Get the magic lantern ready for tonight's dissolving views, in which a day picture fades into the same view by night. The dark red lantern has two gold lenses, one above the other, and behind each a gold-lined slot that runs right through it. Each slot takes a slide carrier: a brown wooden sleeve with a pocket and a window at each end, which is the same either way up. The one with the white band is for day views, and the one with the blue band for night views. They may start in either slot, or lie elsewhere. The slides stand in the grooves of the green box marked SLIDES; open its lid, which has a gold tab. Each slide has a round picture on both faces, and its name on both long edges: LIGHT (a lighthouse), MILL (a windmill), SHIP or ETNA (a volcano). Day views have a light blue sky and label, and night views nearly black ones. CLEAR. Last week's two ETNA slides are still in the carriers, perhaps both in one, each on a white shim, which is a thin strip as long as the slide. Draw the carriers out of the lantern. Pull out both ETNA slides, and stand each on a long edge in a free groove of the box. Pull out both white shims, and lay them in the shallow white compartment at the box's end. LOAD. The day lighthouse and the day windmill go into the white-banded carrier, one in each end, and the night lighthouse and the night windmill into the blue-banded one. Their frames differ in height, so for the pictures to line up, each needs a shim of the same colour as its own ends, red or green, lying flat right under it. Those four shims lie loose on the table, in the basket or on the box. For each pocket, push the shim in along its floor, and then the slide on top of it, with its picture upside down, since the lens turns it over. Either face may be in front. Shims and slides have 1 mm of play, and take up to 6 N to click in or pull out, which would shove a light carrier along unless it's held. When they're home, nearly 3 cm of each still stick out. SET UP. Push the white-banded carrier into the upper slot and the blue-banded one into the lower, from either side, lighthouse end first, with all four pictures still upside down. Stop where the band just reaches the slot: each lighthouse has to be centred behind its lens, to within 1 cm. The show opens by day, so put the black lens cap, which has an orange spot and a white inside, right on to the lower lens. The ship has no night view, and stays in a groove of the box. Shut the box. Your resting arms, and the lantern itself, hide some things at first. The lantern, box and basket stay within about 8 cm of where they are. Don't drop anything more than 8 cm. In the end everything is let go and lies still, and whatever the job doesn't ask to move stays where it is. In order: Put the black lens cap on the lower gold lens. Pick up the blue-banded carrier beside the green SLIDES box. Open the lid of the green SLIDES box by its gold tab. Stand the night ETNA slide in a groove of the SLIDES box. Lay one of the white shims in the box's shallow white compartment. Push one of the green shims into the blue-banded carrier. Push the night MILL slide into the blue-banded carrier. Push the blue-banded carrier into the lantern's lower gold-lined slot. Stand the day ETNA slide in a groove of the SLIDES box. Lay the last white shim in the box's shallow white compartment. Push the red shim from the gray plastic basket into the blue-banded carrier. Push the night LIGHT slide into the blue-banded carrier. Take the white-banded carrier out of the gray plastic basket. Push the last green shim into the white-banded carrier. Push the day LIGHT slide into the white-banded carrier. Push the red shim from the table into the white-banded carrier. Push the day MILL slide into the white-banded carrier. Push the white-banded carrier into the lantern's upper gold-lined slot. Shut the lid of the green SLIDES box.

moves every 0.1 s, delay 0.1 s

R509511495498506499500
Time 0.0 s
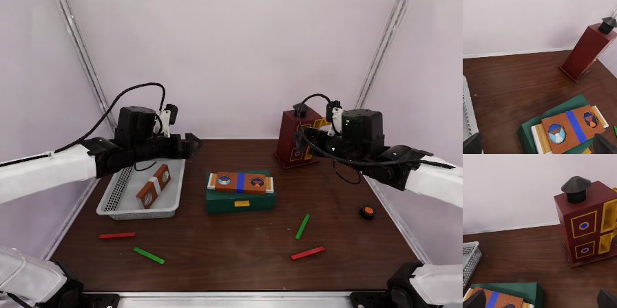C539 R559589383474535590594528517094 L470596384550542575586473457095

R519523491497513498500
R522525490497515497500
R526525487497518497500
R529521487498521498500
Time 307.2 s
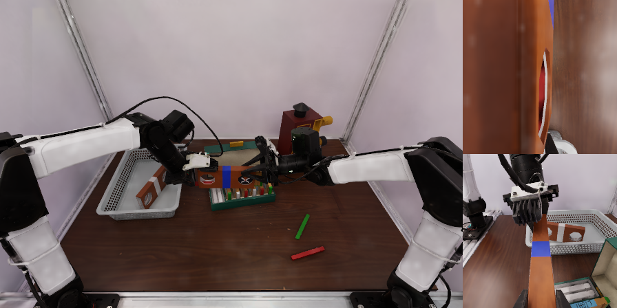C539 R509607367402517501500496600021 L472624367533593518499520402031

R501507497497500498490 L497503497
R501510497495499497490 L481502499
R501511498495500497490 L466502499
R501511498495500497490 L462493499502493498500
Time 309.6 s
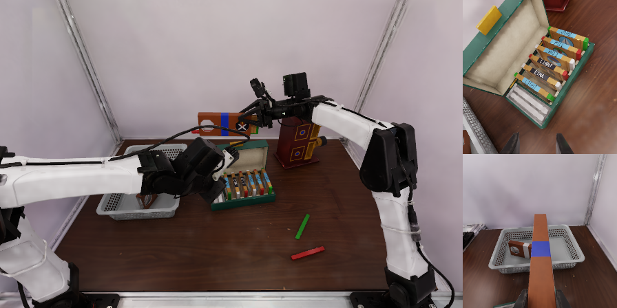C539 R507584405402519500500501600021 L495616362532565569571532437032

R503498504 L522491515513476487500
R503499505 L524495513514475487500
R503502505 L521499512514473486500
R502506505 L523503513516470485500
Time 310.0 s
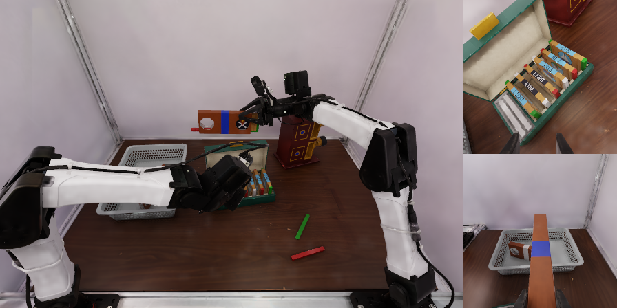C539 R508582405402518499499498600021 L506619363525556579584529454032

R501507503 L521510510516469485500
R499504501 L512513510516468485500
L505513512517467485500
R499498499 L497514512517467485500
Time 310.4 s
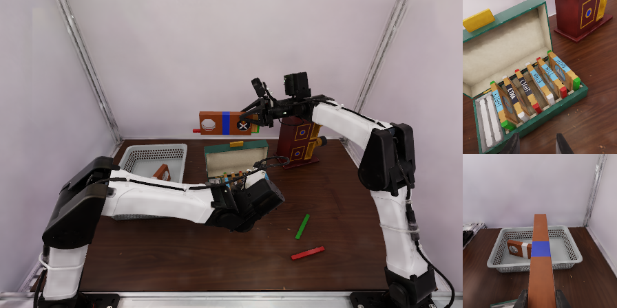C539 R508584406402519499499500600021 L518627363512545588595520477032

R499498499 L492517510517467486500
R499498499 L487521510516468489500
R499498499 L484520510516471491500
R500498499 L481515509514476495500
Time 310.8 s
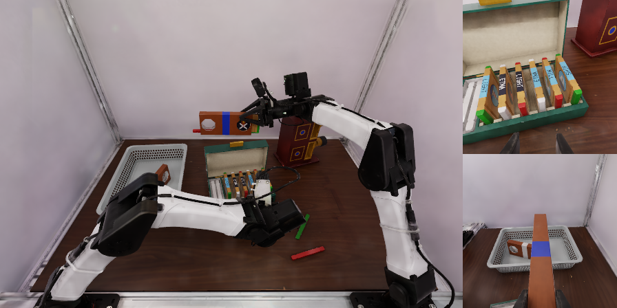C539 R508584406402519499499500600021 L523637365495536593600504504032

L476507512512483500500
R500498500 L476499515510489503500
L477493517508492504500
L481494516508494505500
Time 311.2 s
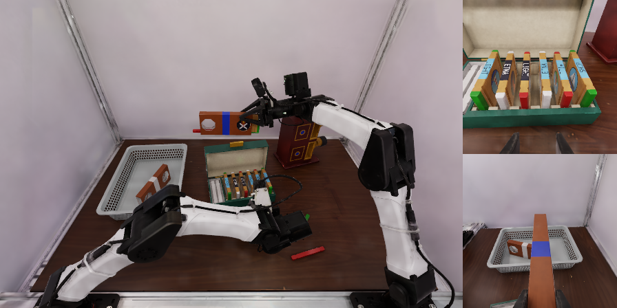C539 R508584406402519499499500600021 L521641366487533594599498514032

L480496518507494506500
R501498500 L479498519507495506500
L479499519506495508500
L480500518506495509500
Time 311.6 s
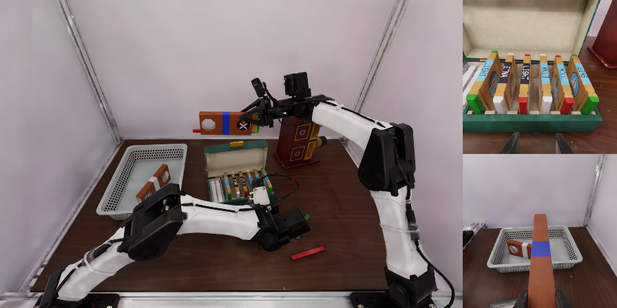C539 R508584406402519499499500600021 L520643369487532594599496516032

L483493516506496508500
L484493513505496508500
L483494511505496509500
L482494509505496509500
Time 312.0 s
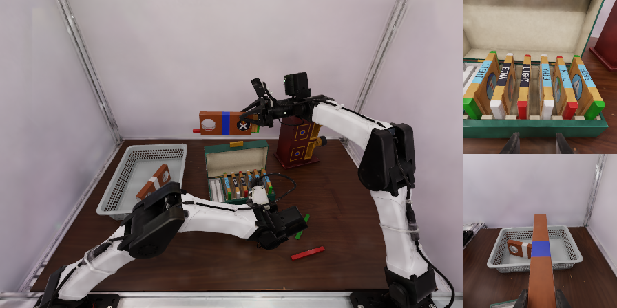C539 R508584406402519499499500600021 L521643370487532594599494516032

L482494509505496509500
L482495509505496509500
L483494508504496508500
L488492506504497505500
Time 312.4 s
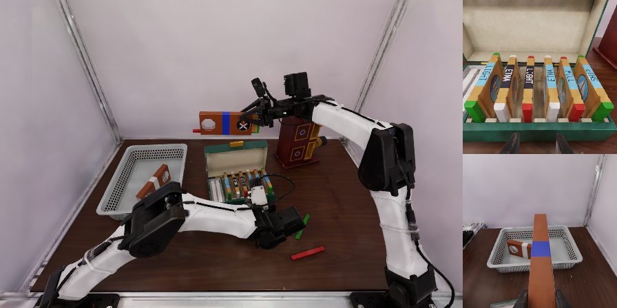C539 R508584406402519499499500600021 L518644372483529594598499517032

L493492502503498503500
L497494499
L500494498
L501495498
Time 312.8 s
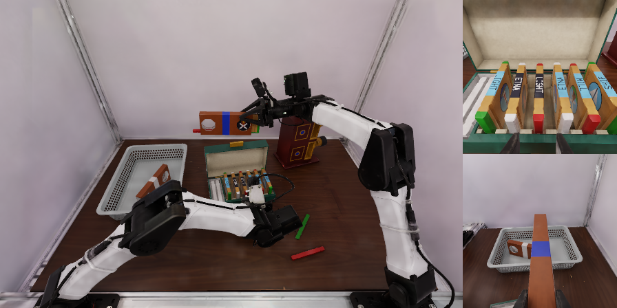C539 R508584406402519499499500600021 L516643373480526595598502520032

L502496498
L502496498
L502496499
L503496499
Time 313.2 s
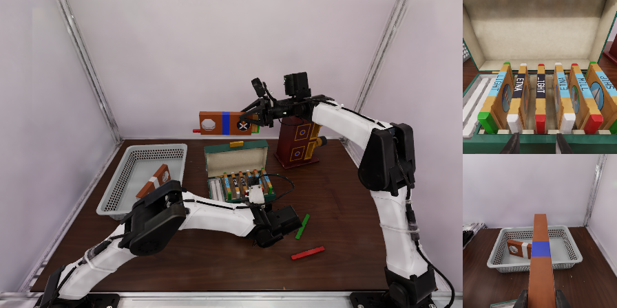C539 R508584406402519499499500600021 L515643373480526595598504520032

L502496500
L502496500
L502496500
L502496500
L502498500
hold
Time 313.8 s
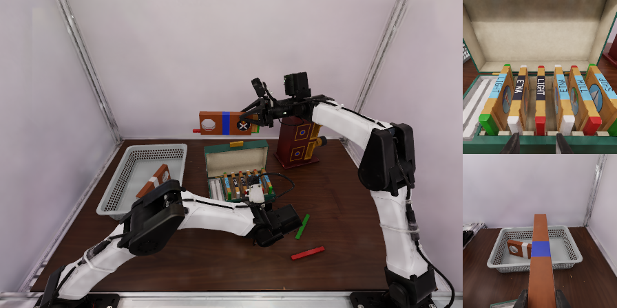C539 R508584406402519499499500600021 L515642373480525595598503520032

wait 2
L503503507500501498500
L505505515500501497500
L505505513500502497500
L501510516499501499495
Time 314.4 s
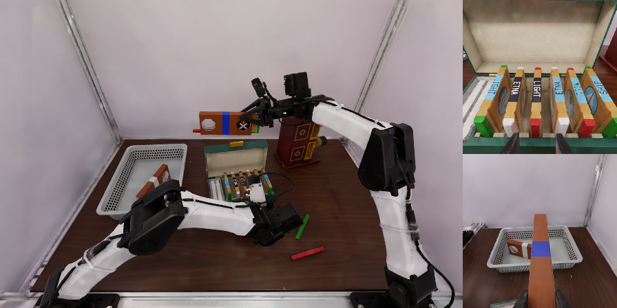C539 R508584406402519499499500600021 L517641375482525595598499519032

L497514517499501501495
L496516516
L495518514498501502500
L495518512498501503500
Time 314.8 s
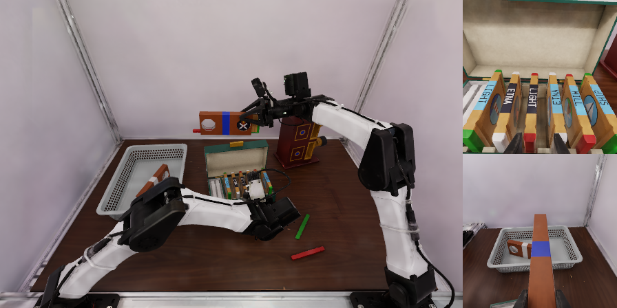C539 R508584406402519499499500600021 L517642379482524595598498519027

L495517510497501503500
L494519509497500503500
L493521509497500504500
L493521508497500504500
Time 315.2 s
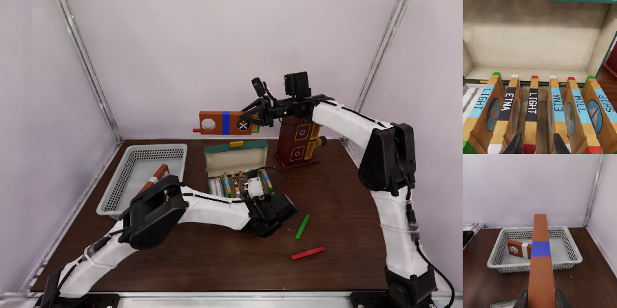C539 R508584406402519499499499600021 L516642381481524595598497520027

L495521506497501504500
L495521504497501504500
L496521503497501504500
L495521502497501504500
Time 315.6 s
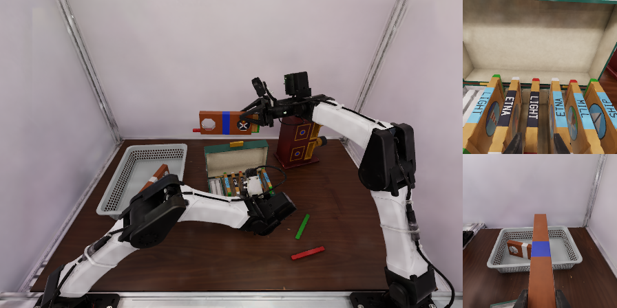C539 R508584406402519499499499600021 L516642382481524595598497520027

L496520502497501504500
L496519502498501504500
L497515502498500503500
L499512501
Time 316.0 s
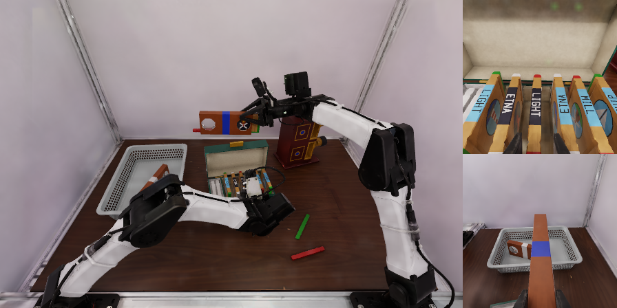C539 R508584406402519499499499600021 L515644383482526595598499519027

L500510500
L500508499
L500503499
L501498500
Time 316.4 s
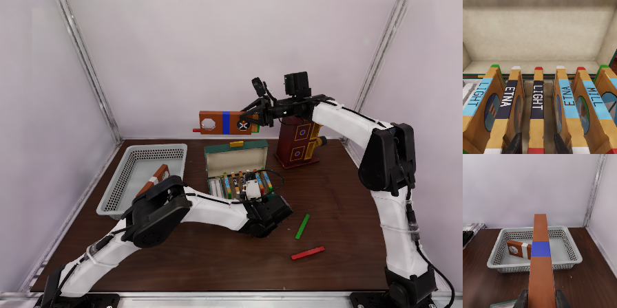C539 R508584406402519499499499600021 L514648382481526595598502519027

L501496500
L502495500
L502496500
L501497500
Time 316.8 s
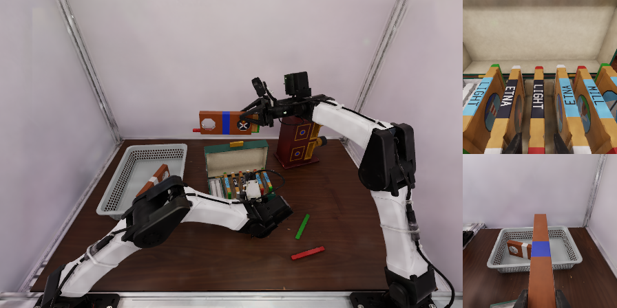C539 R508584406402519499499499600021 L514647383481526594598503519027

hold
hold
L500500499501500499473
L500500499501500499473
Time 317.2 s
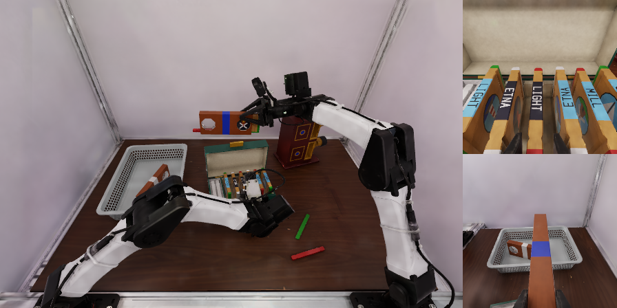C539 R508584406402519499499499600021 L515647383481526595598502519013

L500499499500500499487
L500500499500500499489
L500500499500500499489
L500500499500501500489
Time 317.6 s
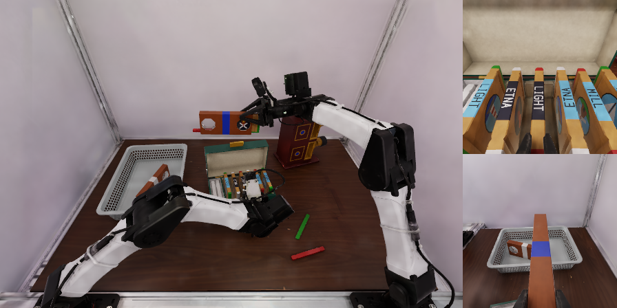C539 R508584406402519499499499600021 L514647383481526595598502520012

L501498499502501500490
L501495498504500500490
L501495498503501501490
L501495499
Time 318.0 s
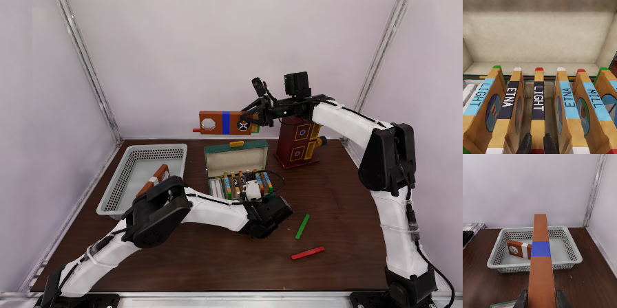C539 R508584406402519499499499600021 L514647382480524595598501520012

L500495500
L501495500
L501495499
L501496499
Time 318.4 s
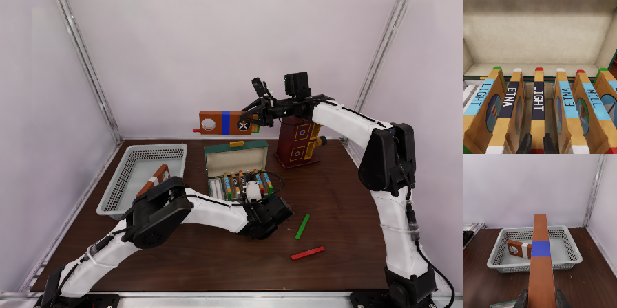C539 R508584406402519499499499600021 L514647382480523595598501520012

L500493499
L499490499
L499489500
L499487499
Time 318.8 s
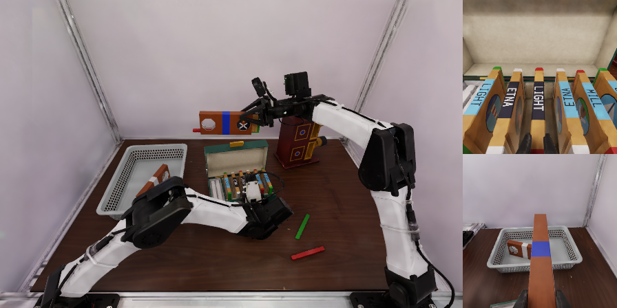C539 R508584406402519499499499600021 L514647382481523595598501519012

L500484500
L500483499
L499480500
L499477500
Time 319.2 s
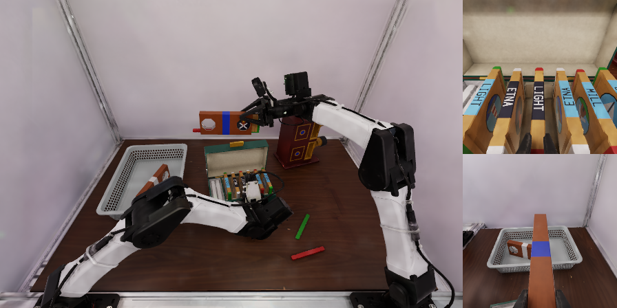C539 R508584406402519499499499600021 L514647382481523595598501519012

L499476500
L499474499
L499474500
L499476500
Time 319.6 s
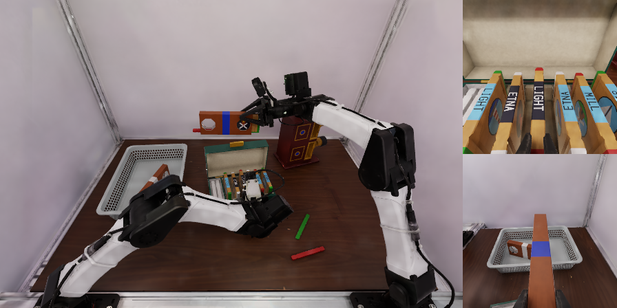C539 R508584406402519499499499600021 L514644382482524595598501519012

L500476500
L500475500
L501475500
L500475500
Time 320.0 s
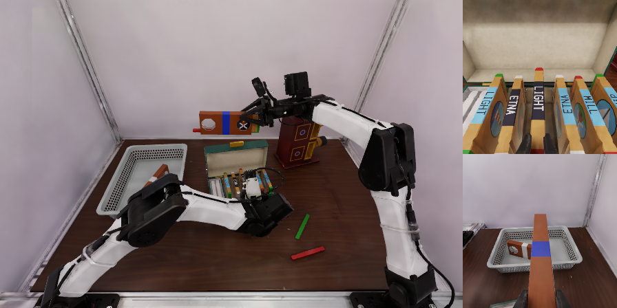C539 R508584406402519499499499600021 L514643382482524595598502518012

L500475501
L500475501
L500475501
L500475501
